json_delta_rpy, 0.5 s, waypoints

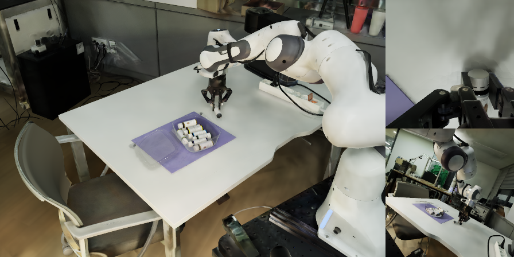R 750 -124 15, -8 4 -100, -45 -90 0, 23. Camera -307 679 836, 69 -44 -58, -54 -84 0

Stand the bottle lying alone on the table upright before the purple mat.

{"arm": {"position": {"x": -17.1, "y": 1.9, "z": 34.8}, "rotation": {"roll": -6.7, "pitch": -1.6, "yaw": -3.8}, "grip": 0.00}}
